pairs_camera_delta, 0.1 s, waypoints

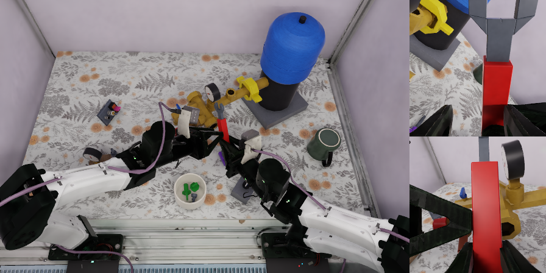R 59 13 844, -55 -68 48, 82 -35 45, 18. L 26 -9 837, 82 -32 47, 55 21 -81, 42. Camera 956, 4 -49 -87

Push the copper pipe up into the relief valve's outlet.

R: position x=-2 y=+1 z=-2 rotation rx=+0.2 ry=-0.8 rz=-1.1 grip=-18 | L: position x=+8 y=-10 z=-12 rotation rx=+1.7 ry=+2.1 rz=-0.6 grip=+1
